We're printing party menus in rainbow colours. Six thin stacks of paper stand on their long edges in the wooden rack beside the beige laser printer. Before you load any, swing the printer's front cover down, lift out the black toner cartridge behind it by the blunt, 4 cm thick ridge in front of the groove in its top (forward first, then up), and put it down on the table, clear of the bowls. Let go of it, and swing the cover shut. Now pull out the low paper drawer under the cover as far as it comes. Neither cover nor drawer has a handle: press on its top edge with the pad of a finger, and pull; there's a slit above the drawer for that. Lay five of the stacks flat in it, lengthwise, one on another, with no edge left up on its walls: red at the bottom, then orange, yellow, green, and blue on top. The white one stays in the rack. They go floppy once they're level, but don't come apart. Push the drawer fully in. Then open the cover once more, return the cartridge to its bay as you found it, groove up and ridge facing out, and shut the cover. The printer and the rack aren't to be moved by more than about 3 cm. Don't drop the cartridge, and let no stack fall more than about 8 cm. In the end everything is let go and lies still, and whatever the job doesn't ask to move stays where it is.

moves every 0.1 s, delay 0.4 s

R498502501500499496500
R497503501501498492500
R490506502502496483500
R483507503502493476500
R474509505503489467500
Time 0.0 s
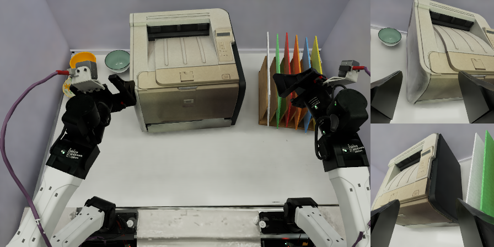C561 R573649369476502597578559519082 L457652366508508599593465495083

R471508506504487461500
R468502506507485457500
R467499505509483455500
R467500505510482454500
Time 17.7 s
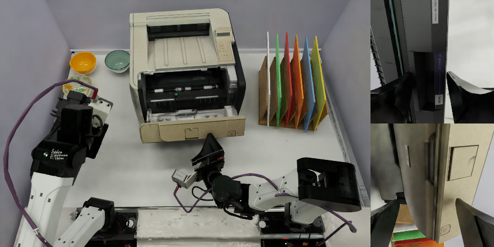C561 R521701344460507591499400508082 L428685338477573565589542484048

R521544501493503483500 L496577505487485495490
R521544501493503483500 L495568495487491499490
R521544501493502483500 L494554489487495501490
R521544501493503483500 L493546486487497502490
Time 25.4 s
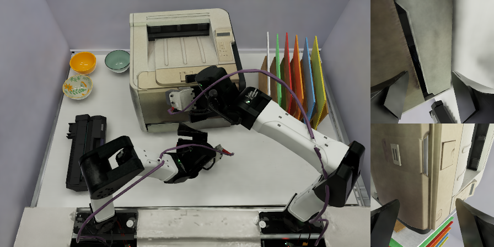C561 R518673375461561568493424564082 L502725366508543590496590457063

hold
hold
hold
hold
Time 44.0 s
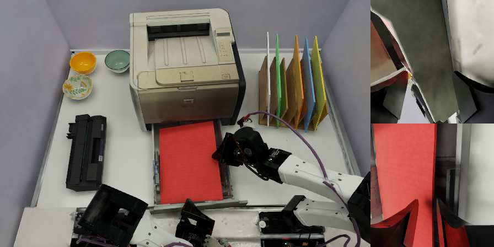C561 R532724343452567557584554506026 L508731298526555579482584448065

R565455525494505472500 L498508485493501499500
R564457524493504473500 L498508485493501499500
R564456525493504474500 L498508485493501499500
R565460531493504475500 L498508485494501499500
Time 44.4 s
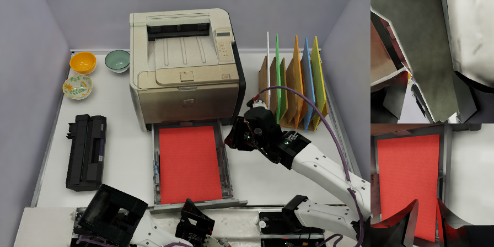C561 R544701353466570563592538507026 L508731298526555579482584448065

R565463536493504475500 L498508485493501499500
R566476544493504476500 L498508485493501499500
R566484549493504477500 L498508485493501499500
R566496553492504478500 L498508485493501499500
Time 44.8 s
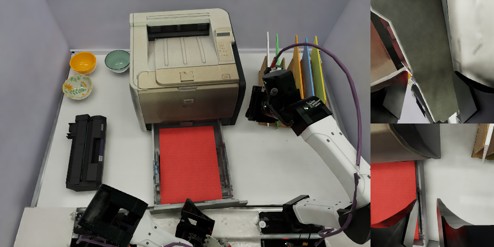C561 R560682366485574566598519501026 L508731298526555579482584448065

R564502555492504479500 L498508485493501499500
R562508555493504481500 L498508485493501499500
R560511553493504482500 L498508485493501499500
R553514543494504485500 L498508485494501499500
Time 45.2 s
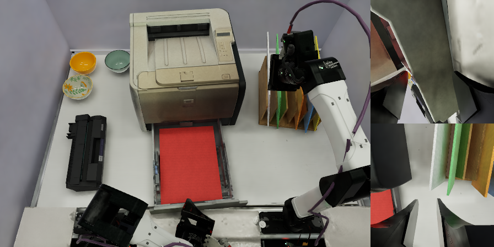C561 R575673383501575566600503496026 L508731298526555579482584448065

R546515536495504487500 L498508485493501499500
R534514520495504491500 L498508485493501499500
R525510511496504494500 L498508485493501499500
R517505502496503496500 L498508485493501499500
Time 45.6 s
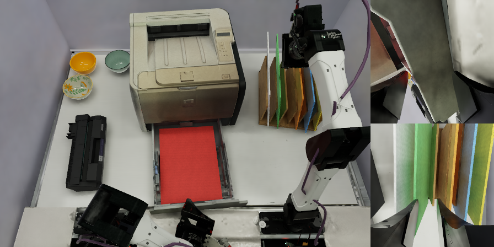C561 R591674404515576564599487492026 L508731298526555579482584448065

R514503496497503497500 L498508485493501499500
R512502494497503498500 L498508485493501499500
R512504493496503498500 L498508485493501499500
R511504493496503498500 L498508485493501499500
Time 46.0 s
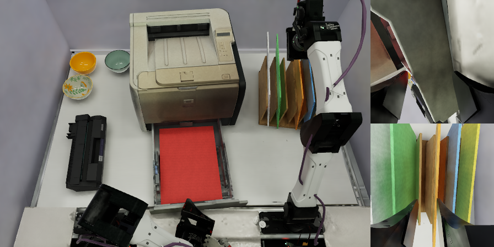C561 R599678414522575562597480490026 L508731298526555579482584448065

R511504493496503498500 L498508485493501499500
R510503495497503499500 L498508485493501499500
R507502497 L498508485493501499500
R503502499 L498508485493501499500
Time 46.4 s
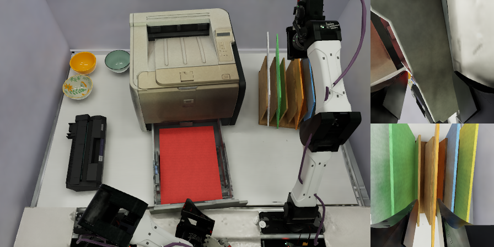C561 R599678415522575562597479491026 L508731298526555579482584448065

L498508485493501499500
L498508485493501499500
L498508485493501499500
L498508485493501499500
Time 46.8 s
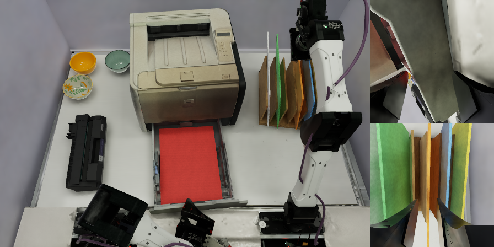C561 R602679413525577559597477489026 L508731298526555579482584448065

L498508485493501499500
L498508485493501499500
L498508485493501499500
R500502506503500500500 L498508485493501499500
R502505512504499500500 L498508485493501499500
R506517518505499500500 L498508485493501499500
R509527521505499500500 L498508485493501499500
R511531516503500500500 L498508485493501499500
R511525511504500500500 L498508485493501499500
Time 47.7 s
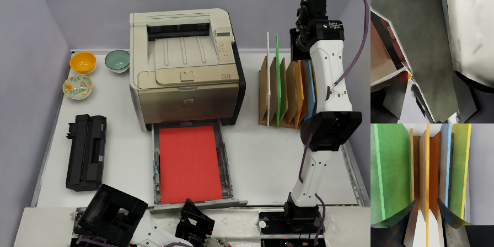C561 R602679413525577559597477489026 L508731298526555579482584448065

R507513507505499500493 L498508485493501499500
R505510502504498500493 L498508485493501499500
R503498500505498500488 L498508485493501499500
R502488501506498501492 L498508485493501499500
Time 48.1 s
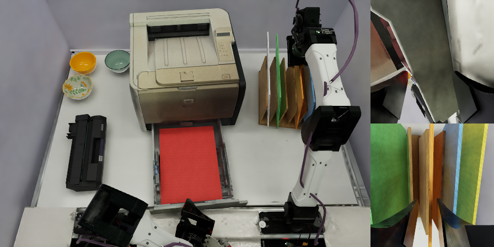C561 R605691416526578556596476488026 L508731298526555579482584448065

R500483501506498501494 L498508485493501499500
R498483500506498501500 L498508485493501499500
R497483500506498501500 L498508485493501499500
R497483500506498501500 L498508485493501499500
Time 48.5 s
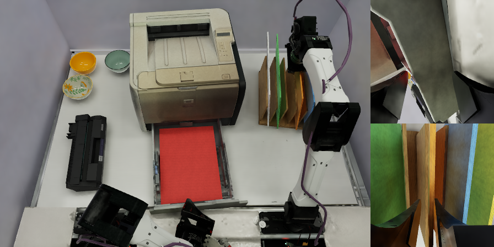C561 R607699417528579554596475488016 L508731298526555579482584448065

R498484500505498501486 L498508485493501499500
R499490500503499501486 L498508485493501499500
R499499500501499501493 L498508485493501499500
R498502501 L498508485493501499500
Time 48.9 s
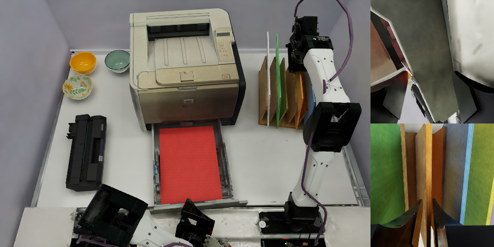C561 R607698417527578556596475488013 L508731298526555579482584448065

L498508485493501499500
L498508485493501499500
R500497495499501500496 L498508485493501499500
R499494489498501501496 L498508485493501499500
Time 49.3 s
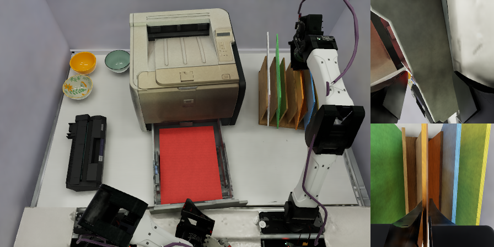C561 R607695417526577559597477488004 L508731298526555579482584448065

R496481477497501502496 L498508485493501499500
R494468465497501503496 L498508485493501499500
R490447450499502504496 L498508485493501499500
R487429441502502506496 L498508485493501499500
R484420436505502507496 L498508485493501499500
R481417434508501508496 L498508485494501499500
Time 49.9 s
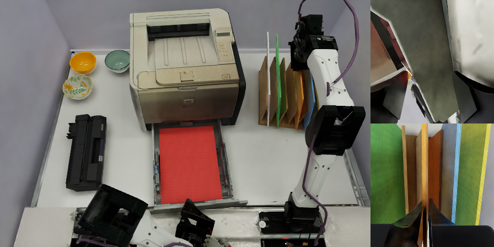C561 R607694415525578558597477489004 L508731298526555579482584448065

R480424430509501508496 L498508485493501499500
R479434426508501509496 L498508485493501499500
R480441424509502510496 L498508485493501499500
R481444423510503511496 L498508485493501499500
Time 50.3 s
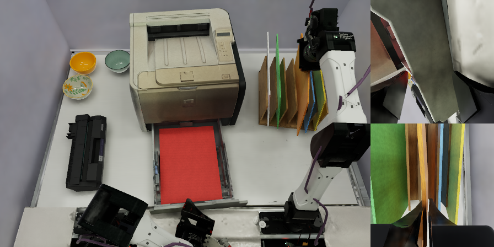C561 R605676400522577560598482488004 L508731298526555579482584448065

R475451424512505519496 L498508485493501499500
R469456425514507526496 L498508485493501499500
R454477432510508538496 L498508485493501499500
R443495439506508547496 L498508485493501499500
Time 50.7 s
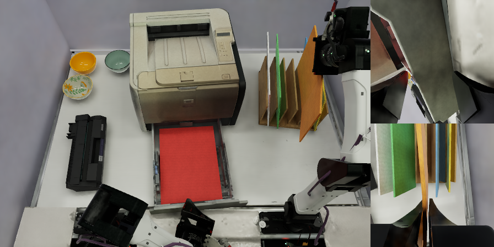C561 R599651376517569570599491486004 L508731298526555579482584448065

R434517452499505553496 L498508485493501499500
R431527465494504556496 L498508485493501499500
R429523480492502556496 L498508485493501499500
R427513491493501556496 L498508485493501499500
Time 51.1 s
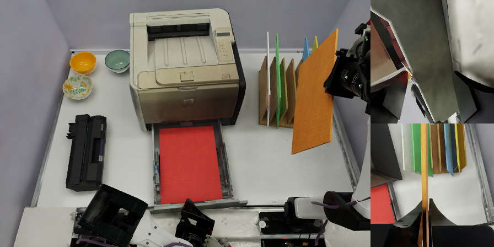C561 R590639351504559581596520481004 L508731298526555579482584448065

R422504501496497556496 L498508485493501499500
R417501509498493556496 L498508485493501499500
R412503516503488552496 L498508485493501499500
R410502521509484548496 L498508485493501499500
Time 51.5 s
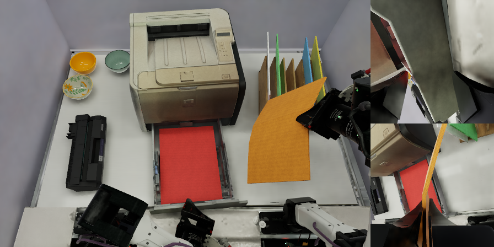C561 R574651336480562576580555477004 L508731298526555579482584448065

R417507525515482539496 L498508485493501499500
R427509527519481532496 L498508485493501499500
R445509527520484523496 L498508485493501499500
R458509524519485517496 L498508485493501499500
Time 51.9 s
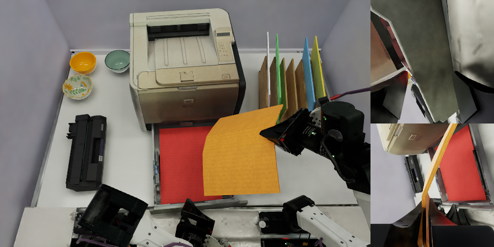C561 R552663333448552568553582478004 L508731298526555579482584448065

R471503519514489511496 L498508485493501499500
R480502514510492508496 L498508485493501499500
R487493509508494506496 L498508485493501499500
R491486507507496506496 L498508485493501499500
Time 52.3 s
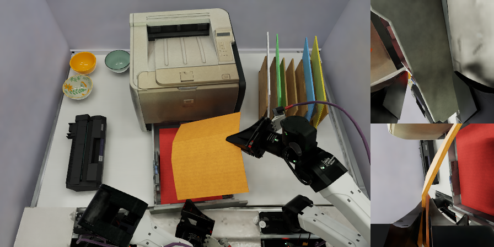C561 R534681338429536560538592490004 L508731298526555579482584448065

R493483506505497506496 L498508485493501499500
R493485506504498505496 L498508485493501499500
R494488505503498504496 L498508485493501499500
R494489505502498504496 L498508485494501499500
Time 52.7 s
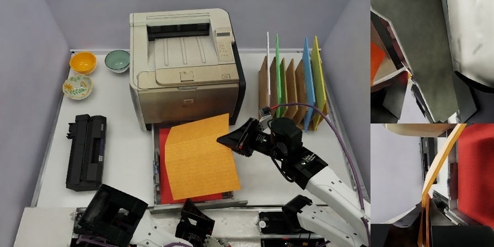C561 R529687341424532556536593497004 L508731298526555579482584448065

R495489505502499504496 L498508485493501499500
R496489503502499503496 L498508485493501499500
R498490502502500503496 L498508485493501499500
R498491501 L498508485493501499500
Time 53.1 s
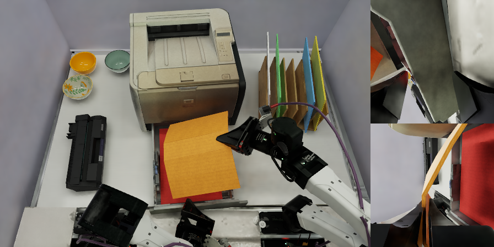C561 R529686341422529556535594499004 L508731298526555579482584448065

R499493501 L498508485493501499500
R500495501 L498508485493501499500
R500496501 L498508485493501499500
R500497501 L498508485493501499500
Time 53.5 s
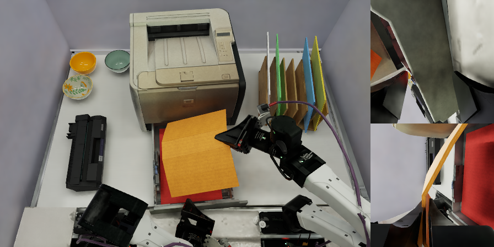C561 R528685342421527555533594501004 L508731298526555579482584448065

L498508485493501499500
L498508485493501499500
L498508485493501499500
L498508485493501499500
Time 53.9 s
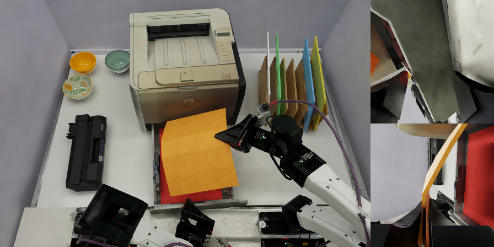C561 R527684342421525556532595502004 L508731298526555579482584448065

L498508485493501499500
L498508485493501499500
L498508485493501499500
L498508485493501499500
L498508485493501499500
R500503501502499500496 L498508485493501499500
R499505502503498500496 L498508485493501499500
R500517508505498500496 L498508485493501499500
R500529513506498500496 L498508485493501499500
R499545511507499500496 L498508485493501499500
R498555506506499501496 L498508485493501499500
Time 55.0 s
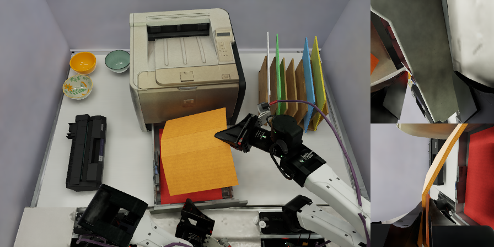C561 R527683343421525556531595501004 L508731298526555579482584448065

R497556501507498501496 L498508485493501499500
R496550502508498502496 L498508485493501499500
R495543501508499502496 L498508485493501499500
R494538500507499502496 L498508485493501499500
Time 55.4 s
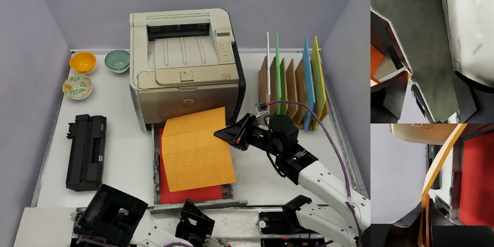C561 R527692347421525557531595502004 L508731298526555579482584448065

R494531497506499501496 L498508485493501499500
R493527494503500500496 L498508485494501499500
R492521492502500499496 L498508485493501499500
R493517491500500498496 L498508487494501499500
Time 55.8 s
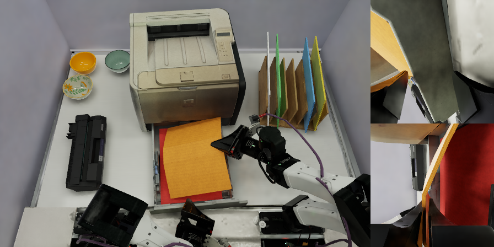C561 R527713348422527556533594499004 L508731298526555579482584448065

R497512492 L499508487493500499500
R501510493500502497496 L499508487493500499500
R503510493499501497496 L499508487493500499500
R504510493499501497496 L499508487493500499500
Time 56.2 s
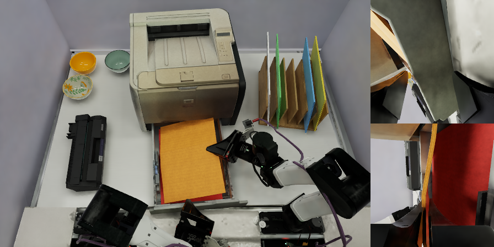C561 R523719348420526554532595501004 L507730297526555579482584448066

R504510493499501497496 L499508487493500499500
R504510493499501497496 L499508487493500499500
R504510493 L499508487493500499500
R504508494 L499508487493501499500
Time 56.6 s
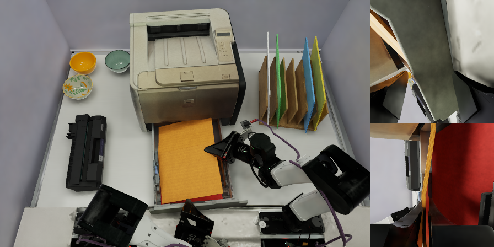C561 R522719347420526555532595502004 L507730297526555579482584448066

R502505496 L499508487493500499500
R501502497 L499508487493500499500
R501502497 L499508487493501499500
R500501498 L499508487493500499500
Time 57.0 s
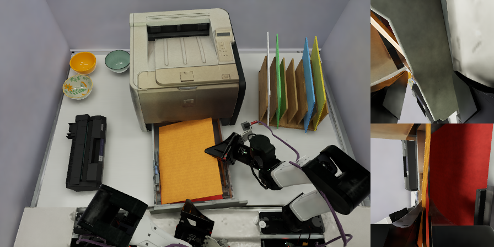C561 R523721346422528556534594501004 L507730297526555579482584448066

R500501498 L499508487493500499500
L499508487493501499500
L499508487493501499500
R500502499 L499508487493501499500
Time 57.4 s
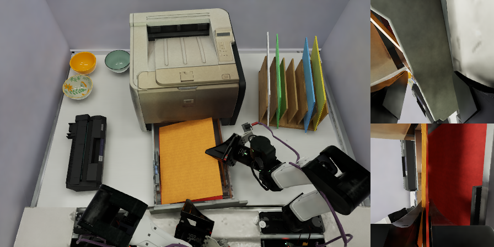C561 R523722346422528556534594500004 L507730297526555579482584448066

R500502499 L499508487493500499500
R500502499 L499508487493500499500
R500502499 L499508487493501499500
R500502499 L499508487494501499500
R500502499 L499508487493500499500
L499508488493500499500
L499508488493500499500
L499508487493501499500
L499508487493501499500
L499508487493501499500
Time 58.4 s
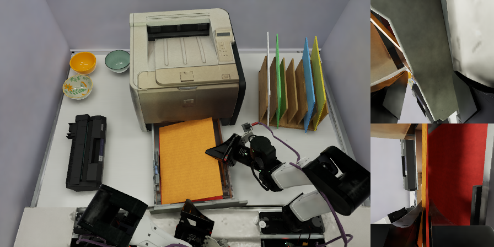C561 R523721346422528556534594501004 L507730297526555579482584448066

R500501499500500500523 L499508488493500499500
R500501500500500500523 L499508487493500499500
R500500500500500500520 L499508487493501499500
L499508487493501499500
L499508487493501499500
L499508488493500499500
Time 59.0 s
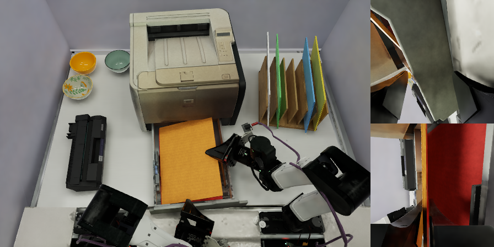C561 R523722346422528555534594501015 L507730297526555579482584448066

L499508488493500499500
R503507500499501496500 L499508487493501499500
R505514499497501491500 L499508487493501499500
R510520497496501482500 L499508487493500499500
R513520497496502476500 L499508487493500499500
R515513500499501469500 L499508487493500499500
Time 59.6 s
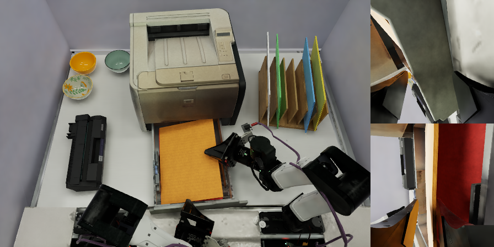C561 R523722345421529555535594501026 L507730297526555579482584448066

R518509502501501463500 L499508487493501499500
R520505503503501461500 L499508487493501499500
R522501503504500460500 L499508488493500499500
R525501502502500468500 L499508487493500499500
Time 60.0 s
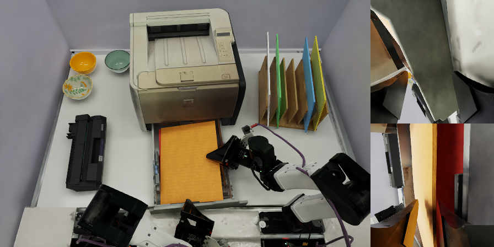C561 R525726343426541553547588498026 L507730297526555579482584448066

R526499503501500476500 L499508487493501499500
R536499500500501477500 L499508487493501499500
R542495498499501476500 L499508488493500499500
R547474501499500474500 L499508488493500499500
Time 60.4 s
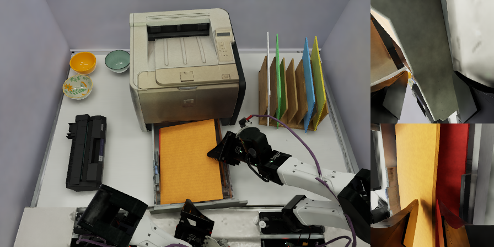C561 R527723344440560554573568505026 L507730297526555579482584448066

R552458503500499471500 L499508487493501499500
R560450514500501471500 L499508487493501499500
R568449521499503472500 L499508488493500499500
R575453525497506472500 L499508487493500499500
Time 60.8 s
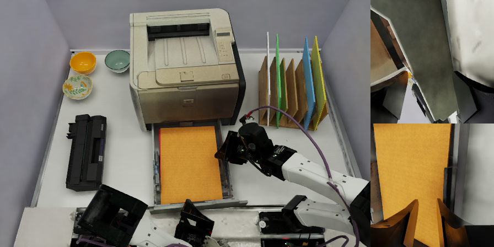C561 R534721343450568553583555507026 L507730297526555579482584448066

R575455525495506472500 L499508487493501499500
R572457524494505473500 L499508487493501499500
R572457525495504474500 L499508487493500499500
R574463532495505475500 L499508487493500499500
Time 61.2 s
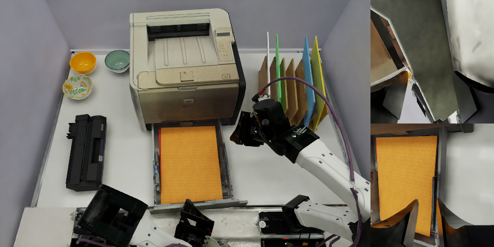C561 R547701352463572559591539509026 L507730297526555579482584448066

R575467537495505476500 L499508487493501499500
R576479545494505477500 L499508488493501499500
R575487549494504478500 L499508487493500499500
R574497552494504479500 L499508487493501499500
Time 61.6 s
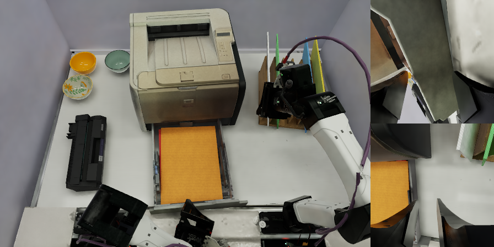C561 R566682365483575564598521502026 L507730297526555579482584448066

R573502553494504480500 L499508488493500499500
R572507553494504481500 L499508487493501499500
R572509553495505482500 L499508487493501499500
R563513544495505485500 L499508488493500499500
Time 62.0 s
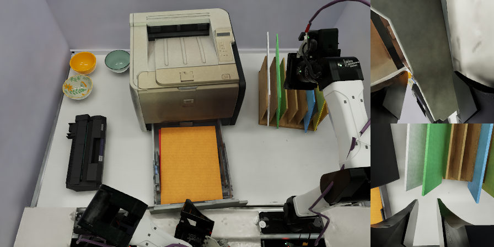C561 R587673383500576565600503496026 L507730297526555579482584448066

R554516535495505487500 L499508487493501499500
R538515520495504491500 L499508487493501499500
R528511511496504493500 L499508487493501499500
R518506502496504495500 L499508488493500499500
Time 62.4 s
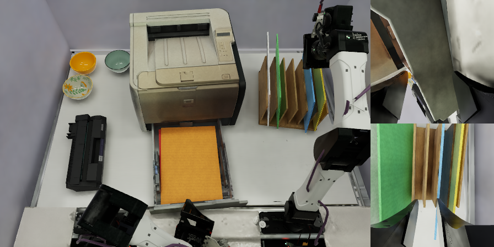C561 R607674404514576564599488492026 L507730297526555579482584448066

R514502498497504496500 L499508487493501499500
R512501496497504497500 L499508487493500499500
R511503494497504498500 L499508488493501499500
R510504494497504498500 L499508487493501499500
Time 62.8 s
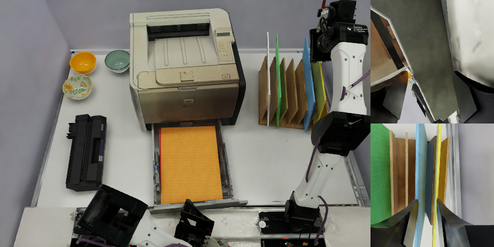C561 R617679413521576562598480491026 L507730297526555579482584448066

R510504494497504498500 L499508487493500499500
R509504494497503498500 L499508488493500499500
R507504496497502499500 L499508487493501499500
R503503498 L499508487493501499500
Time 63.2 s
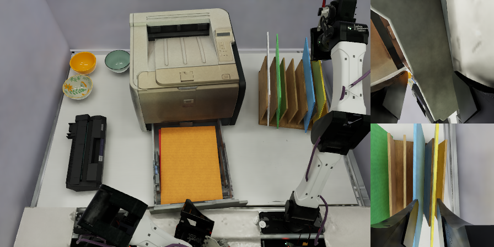C561 R618678413522575562597479491026 L507730297526555579482584448066

R501502500 L499508487493501499500
L499508488493500499500
R499498500 L499508487493501499500
R499497501 L499508487493501499500
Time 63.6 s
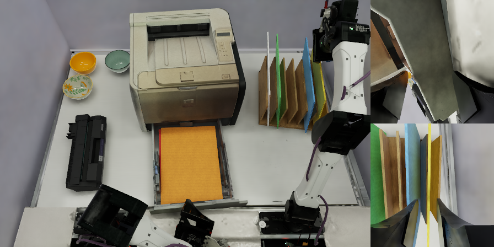C561 R620678412525576560597477489026 L507730297526555579482584448066

R499497501 L499508487493501499500
R499497501 L499508488493500499500
R499498500 L499508488493500499500
L499508487493501499500
